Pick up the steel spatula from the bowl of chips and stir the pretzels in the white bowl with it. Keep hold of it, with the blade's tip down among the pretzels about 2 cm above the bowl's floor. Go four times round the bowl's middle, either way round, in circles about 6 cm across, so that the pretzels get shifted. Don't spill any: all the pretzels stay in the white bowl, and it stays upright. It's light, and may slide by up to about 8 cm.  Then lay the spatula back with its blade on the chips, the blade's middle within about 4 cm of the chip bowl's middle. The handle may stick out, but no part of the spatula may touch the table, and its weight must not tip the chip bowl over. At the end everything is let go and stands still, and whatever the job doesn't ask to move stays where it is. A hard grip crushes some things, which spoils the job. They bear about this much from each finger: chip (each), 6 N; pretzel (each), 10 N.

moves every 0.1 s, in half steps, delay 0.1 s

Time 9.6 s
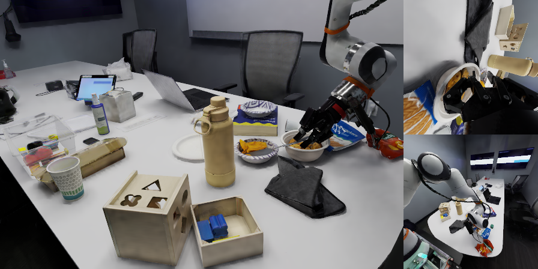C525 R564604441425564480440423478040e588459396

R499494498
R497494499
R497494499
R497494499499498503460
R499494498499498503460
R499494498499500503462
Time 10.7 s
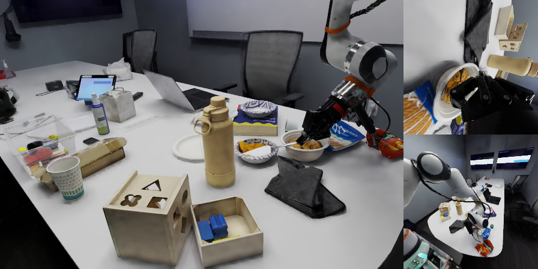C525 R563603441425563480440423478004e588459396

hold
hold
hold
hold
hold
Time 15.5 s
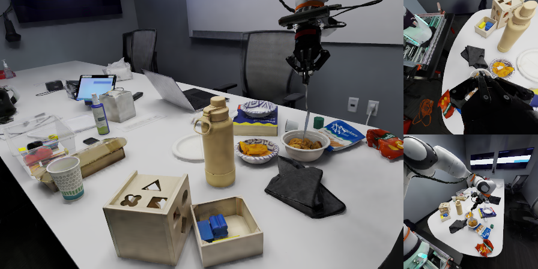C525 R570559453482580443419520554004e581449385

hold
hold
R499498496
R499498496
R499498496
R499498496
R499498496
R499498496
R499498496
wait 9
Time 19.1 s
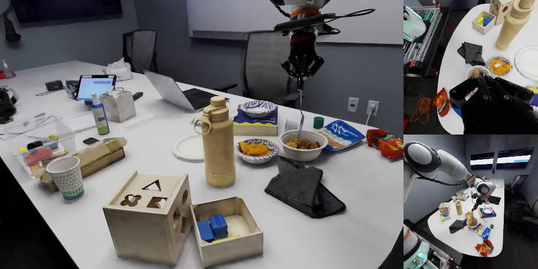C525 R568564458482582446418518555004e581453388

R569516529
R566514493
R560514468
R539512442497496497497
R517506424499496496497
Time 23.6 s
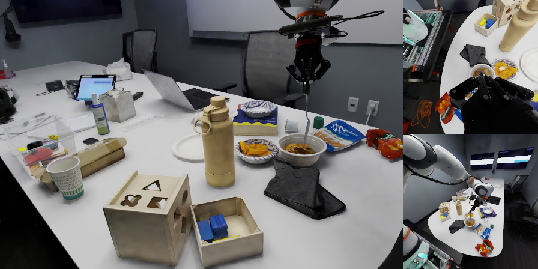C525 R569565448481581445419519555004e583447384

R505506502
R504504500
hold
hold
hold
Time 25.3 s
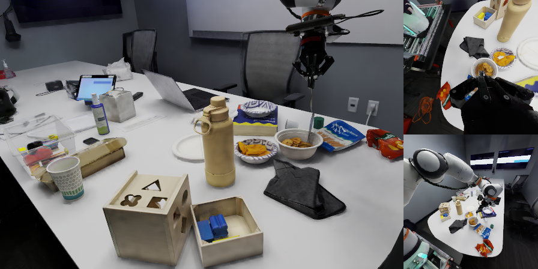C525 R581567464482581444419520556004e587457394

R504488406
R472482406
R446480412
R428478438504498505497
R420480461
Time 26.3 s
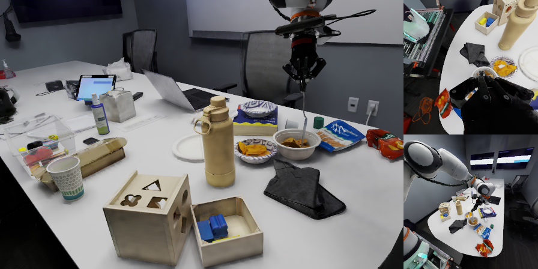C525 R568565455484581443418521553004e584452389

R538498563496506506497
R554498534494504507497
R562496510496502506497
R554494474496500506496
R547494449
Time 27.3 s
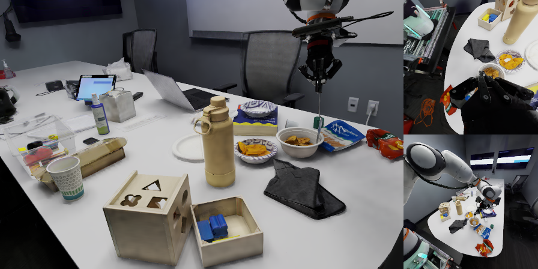C525 R580567454482579441419522554004e588453392

R419482463
R427484501
R436488529503504503497
R464490555501506504497
R486494574501506504496
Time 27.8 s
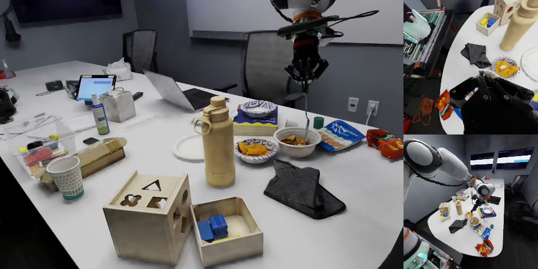C525 R568566454484581443418521552004e586452390

R517498571498506505497
R539498560496506506496
R555498530494504507497
R561496506494502507497
R553492471496500506497
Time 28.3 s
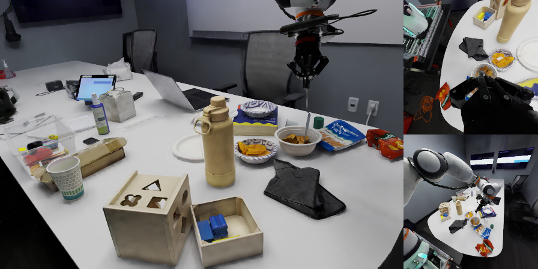C525 R577567464483581444419521555004e588457395

R543490445496498506497
R517488418497498503497
R496484403
R465480406
R443478415
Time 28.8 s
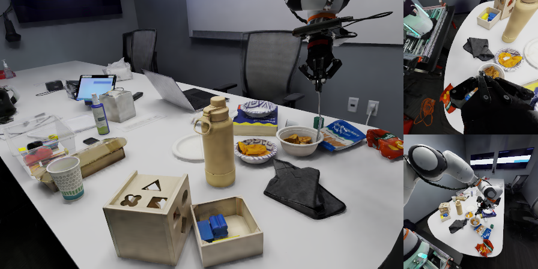C525 R581568456482579442419522555004e590454393

R451480435
R450482460
R453486478
R454488488
R462490491
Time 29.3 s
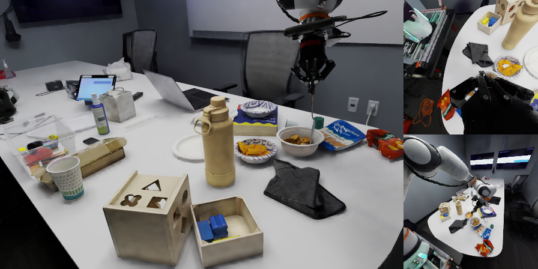C525 R573567451483580442418521553004e587449389

R468488502
R474488510501504504497
R476490516501504504497
R477492518500504504497
R479494519500504504497
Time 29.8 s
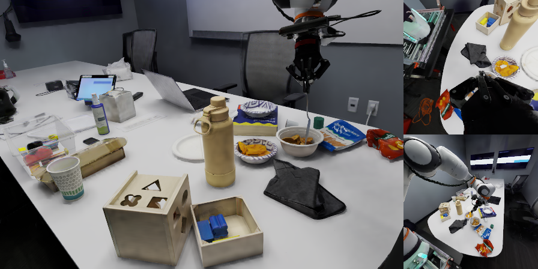C525 R570566452484580443418521553004e587450388

R481496518498504505497
R481496516497506503497
R482496509495506504497
R482494503495504504497
R482492498493504505497
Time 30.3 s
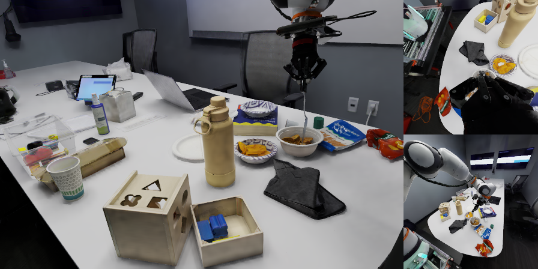C525 R570566456484582444418520553004e587451390

R483490496494504507497
R483490494494504507497
R484490493496506506497
R487492494495504504497
R491494495
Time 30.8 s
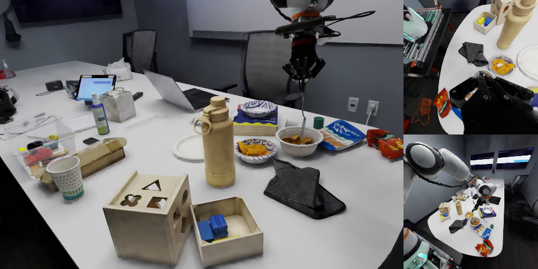C525 R568566456482580443418520554004e587452391

R495496498
hold
hold
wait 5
R498500522
R493500543
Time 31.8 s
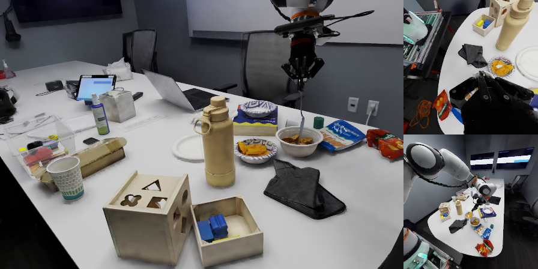C525 R567565456481579442418520554004e587453392

R516502552502500499497
R538506552
R560508526
R574506503502498499497
R567502469
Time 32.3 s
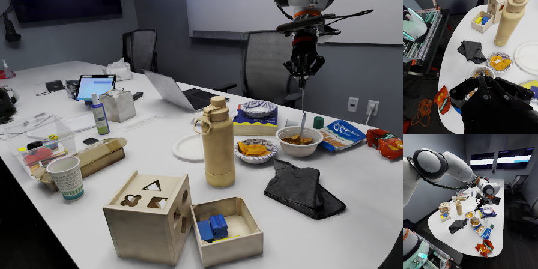C525 R572565463480580443420520556004e588456395

R559500442504494499497
R532498417504492499497
R506494405506492498497
R476490411507492497497
R453490420508492499497
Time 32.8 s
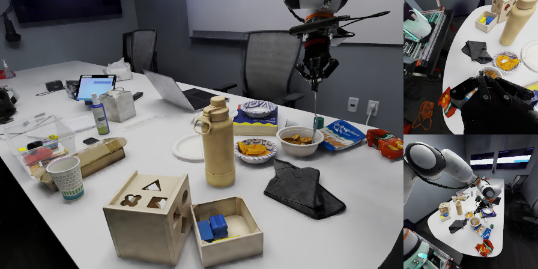C525 R578567456480579442420521556004e590453392

R440492451507494497496
R433494477507496497497
R442498512507498497497
R453500540508500499497
R481502566506500500497
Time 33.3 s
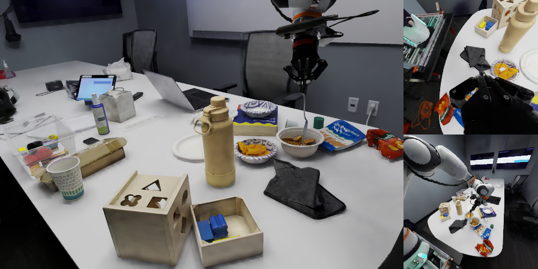C525 R565565451482580442419521554004e587450389

R504506582
R534510575
R555512564
R569510533
R575506505
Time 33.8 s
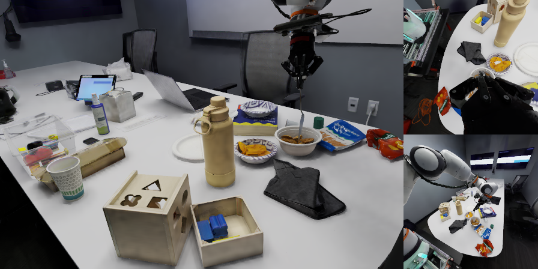C525 R569565462481581444420520556004e588454393

R566502470501494502497
R555498444502492499496
R531496419502492499496
R506494405504492499497
R476492413506492498496
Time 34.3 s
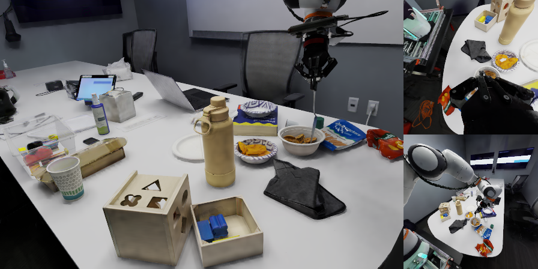C525 R578566457480579442420521557004e591453393

R453494420507492497496
R440494451507494497497
R433496477507496497497
R442496512508498499497
R453498540508498499497
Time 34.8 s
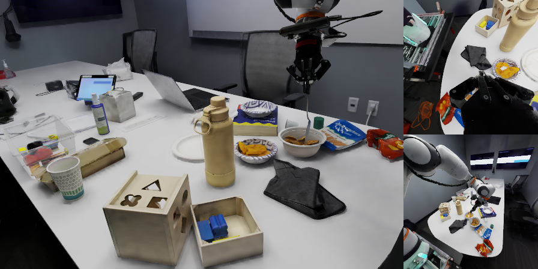C525 R567566450482579441419521554004e588449389

R474500543506500500497
R493504552
R507508551
R513510551
R511508539
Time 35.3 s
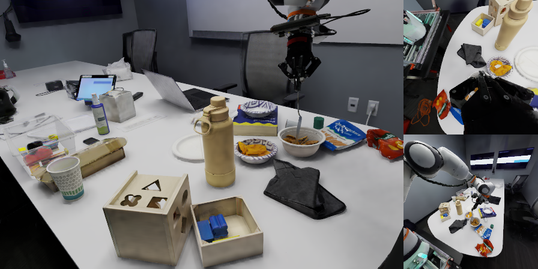C525 R566565458482581444419520555004e587452391

R513506527
R513504516
R515502511
R516502509
R518502508
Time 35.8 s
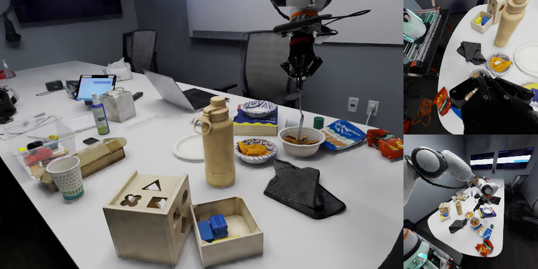C525 R569565461482580444420521556004e589455394

R520502507
R522502506503494501497
R517502504503494501497
R513502501503494501496
R509502501503494501497
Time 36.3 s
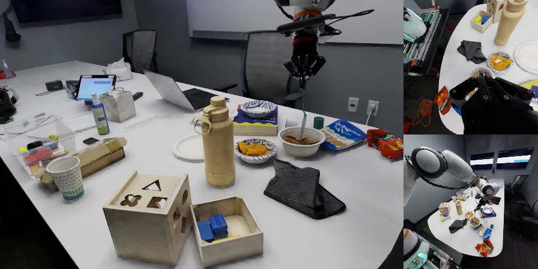C525 R571565462481580444420520557004e590455394

R506502500502492499497
R506502500502492499497
R506502500502492499497
R506502500502494499497
R506502500
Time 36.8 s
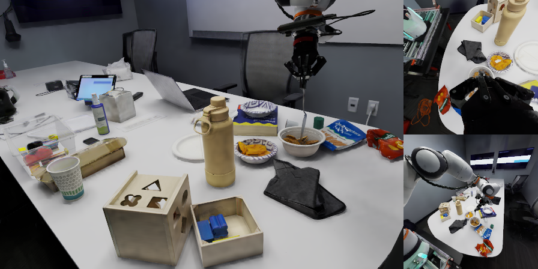C525 R571565462481581444419520556004e590455394

hold
hold
hold
hold
hold
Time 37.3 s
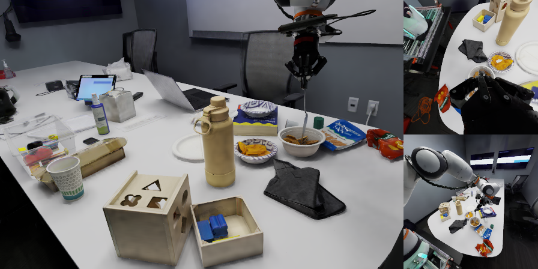C525 R572565462483581444418520554004e590455394

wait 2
R520498513
R542496524
R553492503
R559492475
R537490442500500500497
R516488414
R481486409
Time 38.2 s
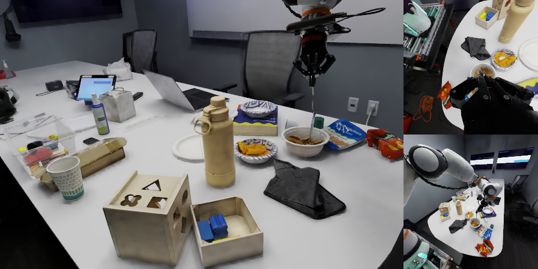C525 R580565461483581444418520554004e591453393

R455486408
R434484436
R424486461
R429488500504506500497
R438492529503506501497
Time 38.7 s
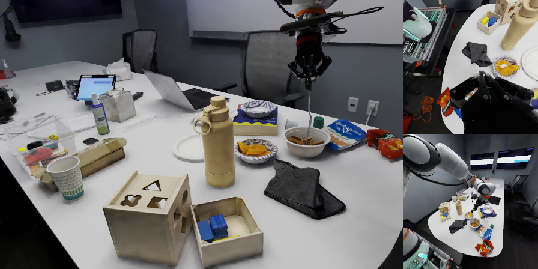C525 R571564452485581444417521552004e589448388

R464494555503508501497
R485498577501508502496
R516502573496508501497
R538504564494508502497
R558504537493508503497
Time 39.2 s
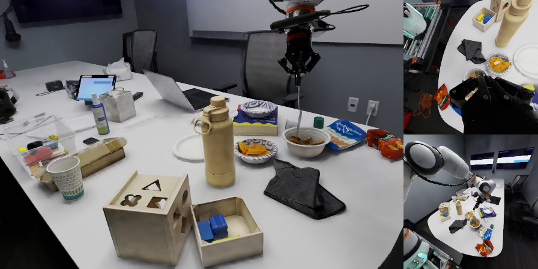C525 R568563463486583447418520553004e589452391

R567502517495506504496
R564498481495502504496
R555496455
R531494426
R506490405
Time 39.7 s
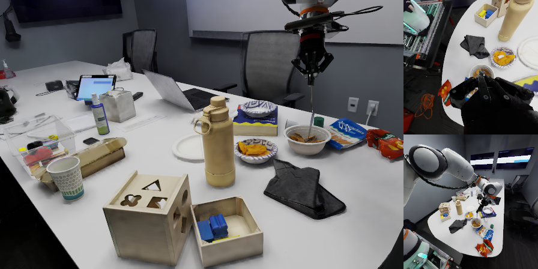C525 R580565463484582445419521554004e592453393

R473486410
R451484414
R432484441
R421488464
R427490501503506501497
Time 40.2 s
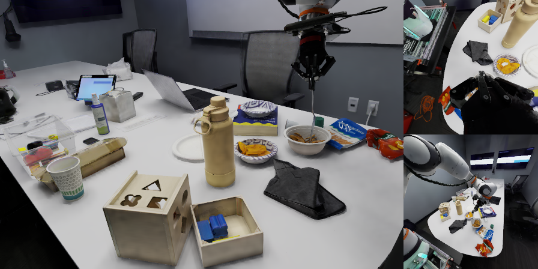C525 R572564453486581444417521552004e590448389

R436494528501508502496
R464494555501508502497
R484498575499508503497
R495502558497508503497
R512504547495508504496
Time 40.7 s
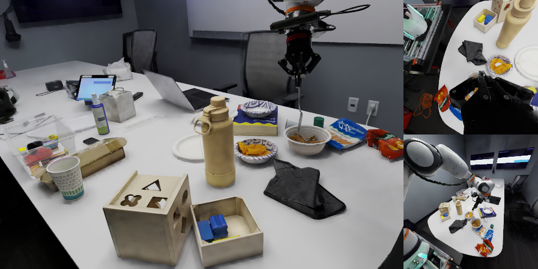C525 R566563459487584447417520552004e589450390

R520502535493508505497
R522498530493506505496
R515496522493506505497
R514494509494504507497
R512496497496502506497
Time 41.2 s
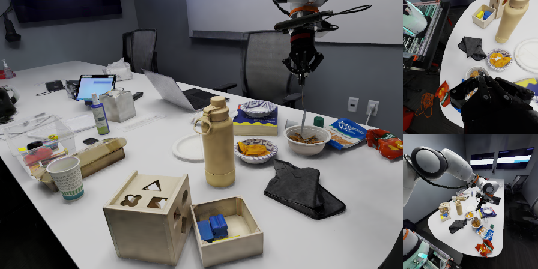C525 R572564466486583446419521554004e590455394

R512496491496502506497
R513496489496502506497
R514496486495502504497
R517496483495502504496
R518496480495502504497
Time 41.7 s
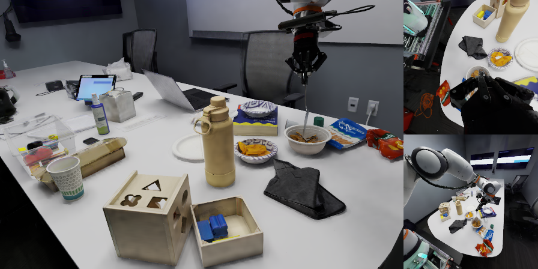C525 R574564466485583446418520554004e592455395

R515496479
R512494480
R505492481
R504492483
R502492484
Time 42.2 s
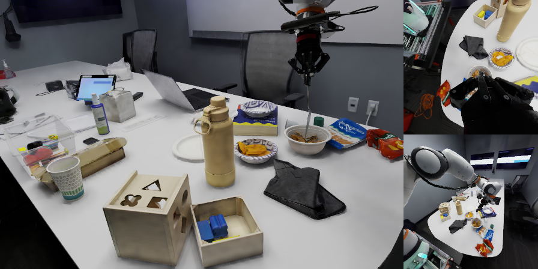C525 R576564466485583446418520554004e592455395

R502492484
R502490484
R501490487
R499490492
R498492494
R497494497
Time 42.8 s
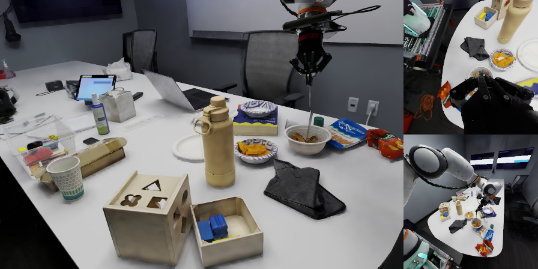C525 R577563464484582445418520554004e593454395

hold
R496502501
R496504501
R497504503
R497504503
R497504503
R497504503
R499504503
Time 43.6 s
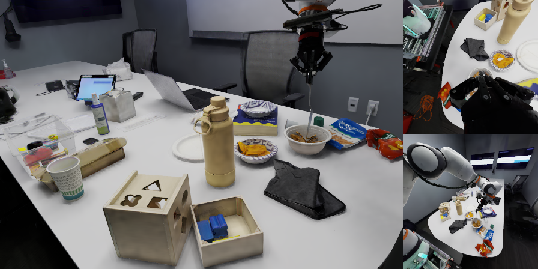C525 R576563463483581445419520554004e593453394

R499504503
R500504504
R500504504
R499504503
R500504504
R500504504
R500504504
R500502504
R500500504
R498500505
R498500505
R500500504
hold
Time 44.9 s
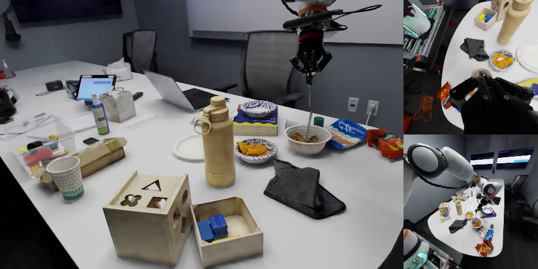C525 R576563463483581445418520554004e593454394

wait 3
R500480500
R500458500
R507460502
R514464499
R521472494
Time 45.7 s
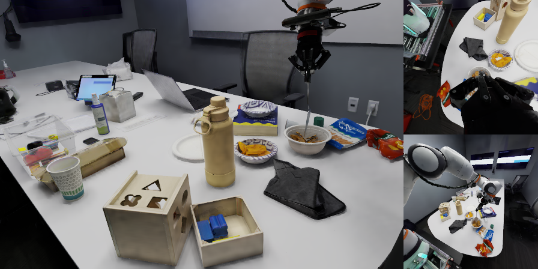C525 R576561465483582446418519554004e593454394

R520478490
R516482487
R511482485
R508482486
R508482486
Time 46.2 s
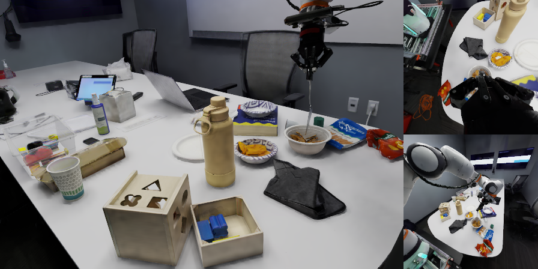C525 R577560466482582446419519555004e594454394

R508484488
R509488490
R508492493
R507496495
R502502495
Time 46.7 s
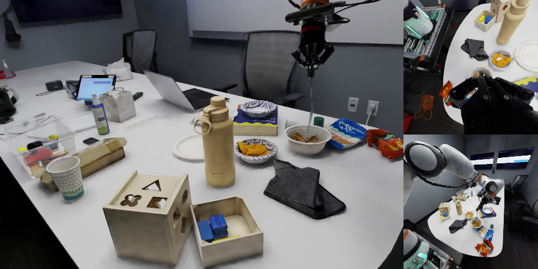C525 R578558465483582445418520554004e594453394

R500504496
R500504496
R499504496
hold
hold
